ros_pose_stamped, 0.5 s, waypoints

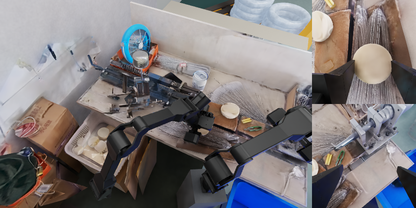R 105 -498 253, 19 -49 -85, -93 -37 1, 86. L 229 -222 109, 4 -55 -84, -86 40 -30, 52. Camera -158 18 891, 56 -3 -83, -5 -100 1
right_pose: {position: {x: 0.1046, y: -0.4978, z: 0.2533}, orientation: {x: 0.798, y: -0.537, z: 0.225, w: 0.156}}
right_gripper: {position: 0.0855}
left_pose: {position: {x: 0.2287, y: -0.2222, z: 0.1087}, orientation: {x: 0.482, y: -0.828, z: 0.256, w: 0.127}}
left_gripper: {position: 0.0519}

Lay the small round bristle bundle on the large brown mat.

right_pose: {position: {x: 0.1045, y: -0.4978, z: 0.2534}, orientation: {x: 0.798, y: -0.537, z: 0.225, w: 0.157}}
right_gripper: {position: 0.0860}
left_pose: {position: {x: 0.2675, y: -0.3293, z: 0.1058}, orientation: {x: 0.626, y: -0.695, z: 0.278, w: 0.221}}
left_gripper: {position: 0.0478}
